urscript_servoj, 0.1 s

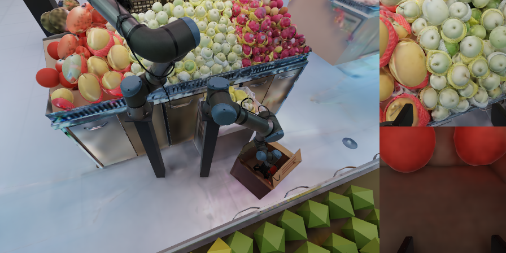R joints -175 -214 -43 -31 76 -37, -158 -704 317, -25 26 -93, -73 -69 0, 87. L joints -45 -53 -110 -86 72 41, 367 296 1469, 47 1 -88, 1 -100 0, 88. Camera -745 -70 1891, 59 -1 -80, -1 -100 0
servoj([-3.0614, -3.7397, -0.7482, -0.5494, 1.3341, -0.6385]) # right
rq_move(2) # right
servoj([-0.7868, -0.9307, -1.9175, -1.5088, 1.2630, 0.7092]) # left
rq_move(0) # left

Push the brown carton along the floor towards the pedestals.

servoj([-3.0642, -3.7360, -0.7547, -0.5668, 1.3357, -0.6248]) # right
rq_move(0) # right
